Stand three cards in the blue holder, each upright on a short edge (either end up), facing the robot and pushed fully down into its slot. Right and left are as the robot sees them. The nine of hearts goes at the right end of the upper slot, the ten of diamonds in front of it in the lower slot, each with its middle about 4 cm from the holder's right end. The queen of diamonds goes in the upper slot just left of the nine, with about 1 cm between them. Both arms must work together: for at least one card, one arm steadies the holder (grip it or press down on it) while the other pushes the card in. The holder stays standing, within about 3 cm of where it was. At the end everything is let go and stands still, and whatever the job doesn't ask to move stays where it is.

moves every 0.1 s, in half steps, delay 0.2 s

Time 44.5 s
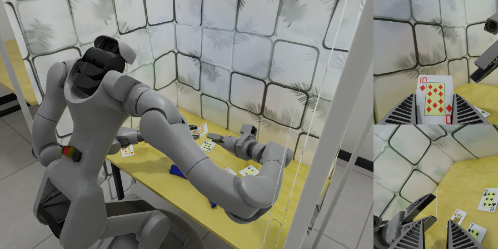C534 R527689500445534576567573516034e531645367 L513696514600500510510518402053e363669459

L497504488504506500500e500500502
hold
hold
hold
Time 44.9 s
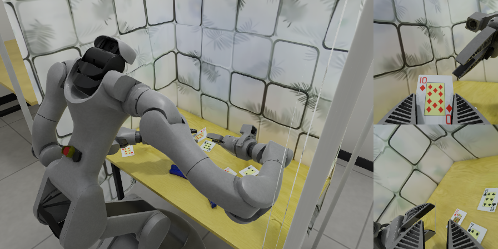C534 R527689500445534576567573516034e533646369 L513697511600501506506520402053e363669460

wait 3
R484510523492494497495
R468520547484488497495
R480506548488488495490
R497492540499494494490e516524546
R493500530500500496490e496530528
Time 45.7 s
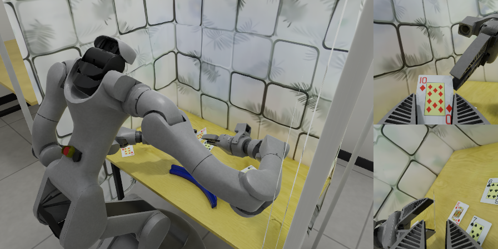C534 R521693505440541569566573514025e536647373 L513697511600501506506520402053e363669460

R491506515500502500490
R494502505500500502492
R498504500500500500494
R500504500500500500495
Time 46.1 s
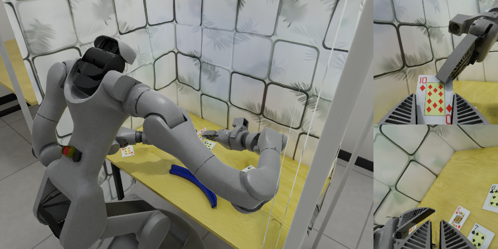C534 R520692509441541569567572515006e537650378 L513697511600501506506520402053e363669460

R500504500
hold
hold
hold
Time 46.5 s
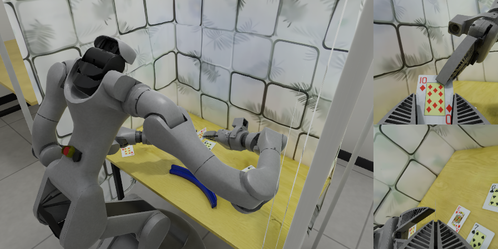C534 R520693509441541569567572515001e537650378 L513697511600501506506520402053e363669460

L500500500500498500517
L500500500500498500517
L500500500500500500511
hold
hold
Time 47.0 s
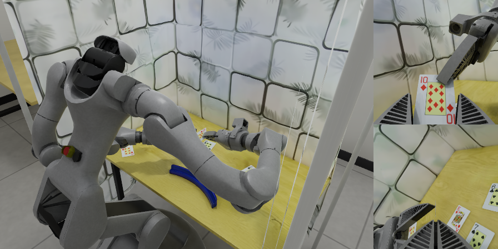C534 R520693509441541569567572515001e537650378 L513697512600501507506520402068e363669459

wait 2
L470502495
L441506491500500504500
L439510489
R509504471501498490500 L463516483495498512495
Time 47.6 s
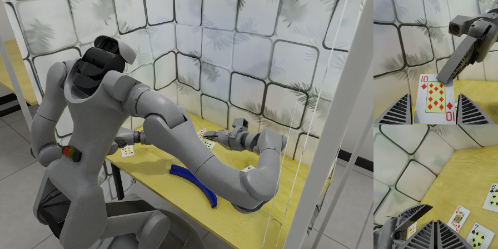C534 R520693509441541569567572515001e537649377 L507698511600502507506521402068e360667458

R517508441502496478500 L480522478490494521495
R510516427500496476500 L486526479488494525490
R501524422498496480500e461482440 L486528479490494525490
R499526418498494480500e451496445 L488532477490492525490
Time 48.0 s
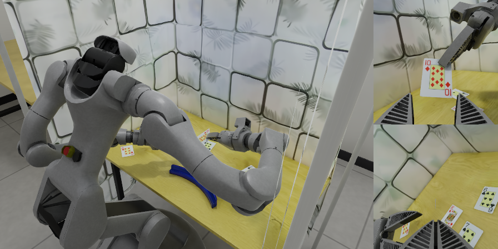C534 R525691502446547570576562518001e535645370 L502701508599514509506517402060e355661452

R499522422498496482500 L488530479490492523490
R501520424498496482500 L488530479490492523490
R503518424500496480500 L488532479490492525490
R504514428500496482500 L488530481490492525490
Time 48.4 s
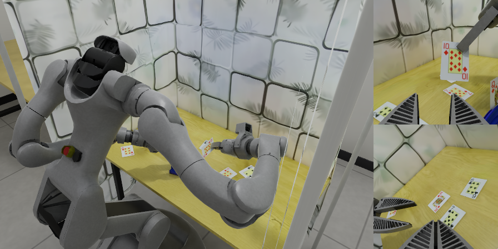C534 R529694487453556568586548520001e526642359 L500707502595531511508512401043e354656445

R504514428502496482500 L487528483490494523490
R508512428502496478500 L488530481490494525490
R508510430502498480500 L488530481490492525490
R508510430502498480500 L487534485490492519490
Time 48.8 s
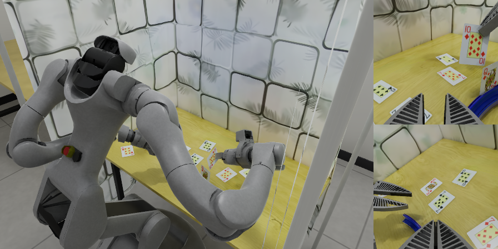C534 R533697471462563568592530524001e513640349 L498714497586550512510507401024e357654440

R512510429502496478500 L489544487492494517490
R510508431502496478500 L491546485492496517491
R510508431502496476500e433460460 L495526494495496510493
R508508428502496476500e429454462 L498508502498498502495
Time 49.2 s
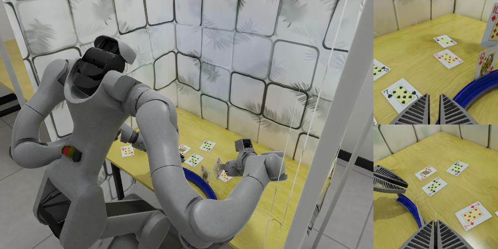C534 R536698459470567568595516527001e501637342 L496721494579560512513504401010e360655438

R506510436502498480500 L498504502500500502495e495504510
R476514456501500488500 L498504500
R450518472501500494500e439462481
R451516482e453460482
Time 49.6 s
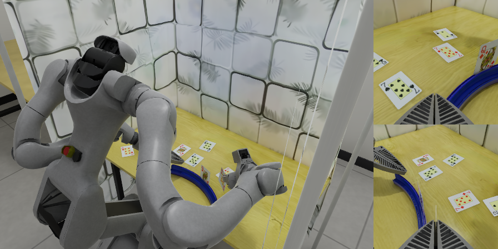C534 R536700447478570568596502529001e489631337 L496722494578561512513503401000e361656439

R467524491
R480528500
R490526505
R494522505
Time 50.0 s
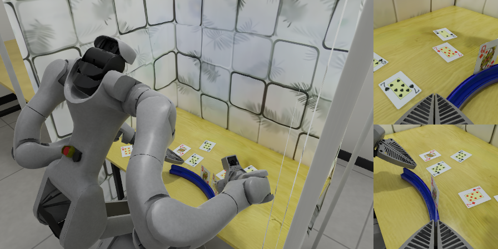C534 R528705445478570568596501529001e481627335 L496722494578561512513503401000e361656439

R496516504
R498512504
R500510504
R500510504
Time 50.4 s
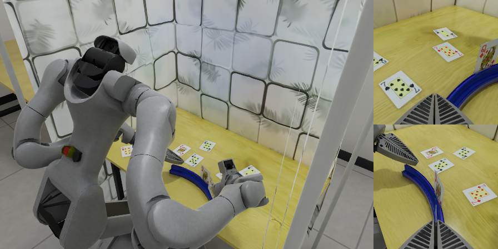C534 R526709446478570568596501529001e481627335 L496722494578561512513503401000e361657439

R500510504
R500510504
R502508504
R502502502
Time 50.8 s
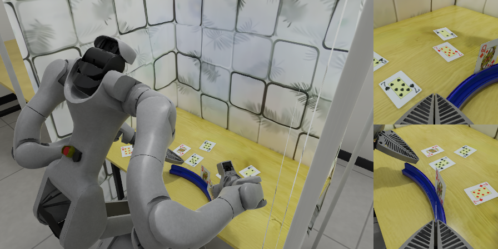C534 R526711446478570568596501529001e481628335 L496722494578561512513503401000e361657439

hold
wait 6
R502504502500498498500 L490508497
R502508502500496498500 L484516495
R502508500 L483518490
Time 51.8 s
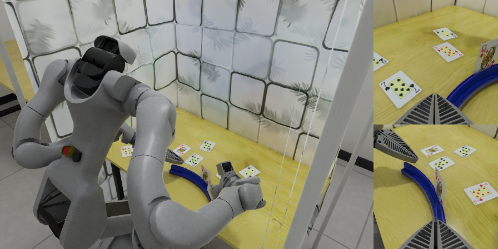C534 R526711447479570568596500529001e481628335 L495722494578561513514503401000e360656439

R502504500500498500500 L489512491
R500504500 L493510493
R498506500 L494508495
R498508500 L494508495
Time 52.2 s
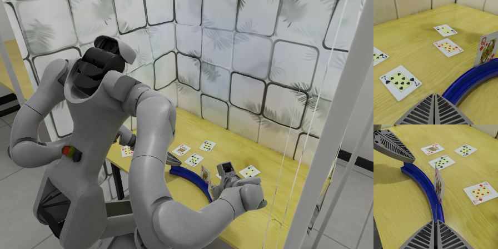C534 R526713447478570568595500531001e482629335 L493725493578561513514503401000e358654439

R500508500 L492510495
R500506500 L494508495
R500506500 L496506496
R500508500 L496506498
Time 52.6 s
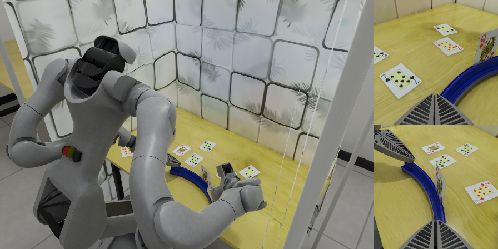C534 R526714447478570568595500531001e482629335 L492725493579560513514503401000e357654439

R502508502 L496506496
R502508500 L496506498
R502508500 L496506498
R500504500 L496506498
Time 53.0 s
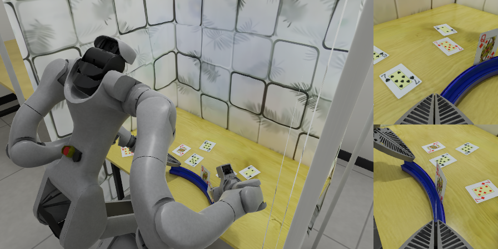C534 R526715447478570568595500531001e482630336 L492725493579560513514503401000e357653439

L498506498
L498504498
L498504498
L498504498
L498504498
L498504498
L498504498
L498504498
L498504498
L498504498
L498504498
L496504498
R500504504492500499500 L496504498
R499506508486500497500 L498504498
R499506510484498495500 L498504498
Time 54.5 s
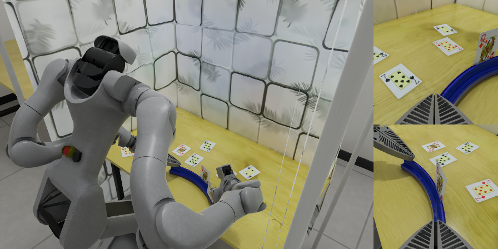C534 R526716447478571567595500531001e484630336 L492725493579560513514503401000e357653439

R497508508484498495500 L498504498
R498506504490500497500 L498504498
R500506502492500497500 L498504498
R500508502490500497500 L498504498
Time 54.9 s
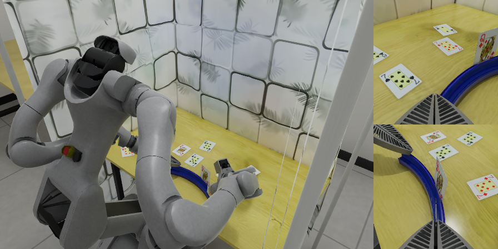C534 R525717449480577560595500531001e488629336 L492725493579560513514503401000e357653438

R500506498492500497500 L496504498
R503508492 L496506498
R505506490 L498504498
R505506492 L498504498
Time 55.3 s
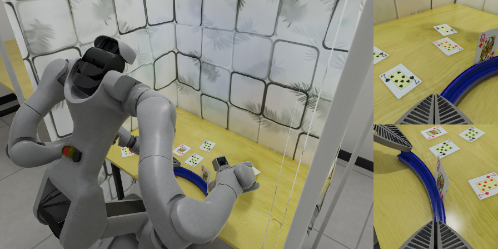C534 R525718450481579558595500532001e490628336 L492725493579560513514503401000e357653438

R505506492 L498504498
R505506492 L498504498
R505506492 L498504498
R505506492 L498504498
R505506492 L498504498
R505506492 L496504498
R505506492 L496506498
R505506492 L498504498
R505506492 L498504498
R505506492 L498504498
R505506492 L498504498
R505504492498502500508 L498504498
R505502492498502500508 L498504498
R507476485498500500507 L498492498
R508448481 L498482498
R497464488 L498484500
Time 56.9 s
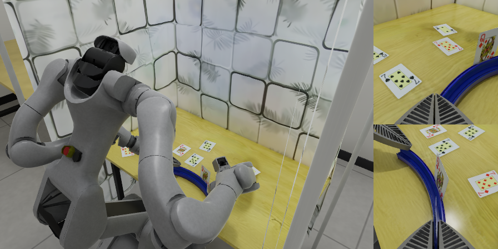C534 R527715448482580557595499531007e489628335 L492725493578561512513503401000e357653438

R494470495499502506500 L500470502500500498537
R498456500499502508500 L500456500500500500537
R499464512501502510507 L500460500500500500540
R498482522503504510507 L500474504500498500540
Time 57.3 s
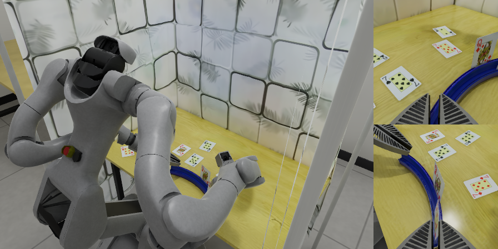C534 R527708447480580557595502531008e490627335 L492719492578561512513503401032e357653438

R500490522501502510500 L502482502500498500531
R498492518501502508500 L502484502500500498514
R499492514501502506500 L500486502
R497494512501502506500 L502488500
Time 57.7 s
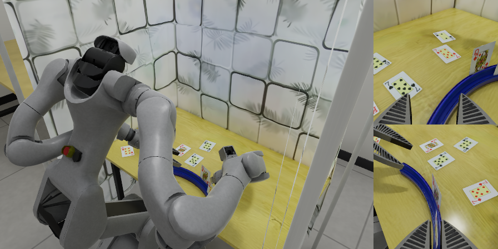C534 R527705451476578558596508529014e493628336 L491716493578561513514503401072e357652437

R497496512501500506500 L502486500
R497496512501500508500 L502486500
R497494512501500508500 L502488502
R497494508 L502492500
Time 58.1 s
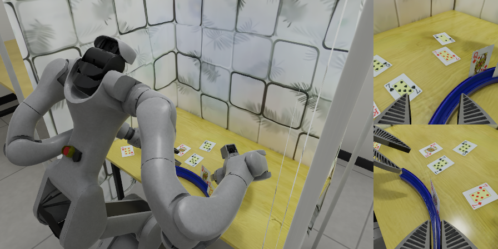C534 R528704453474576560595511528014e496630337 L492714493579561512513503401072e357652437

R496496504 L502494502
R494498501 L500496502
R494498501 L500496502
R494498501 L502494502
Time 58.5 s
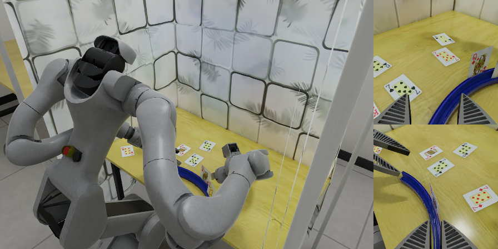C534 R528704454473575560595513528014e498631338 L492714492579561512513503401072e357652437

R496498500 L502494502
R496500500
hold
hold
L502498502e502502500
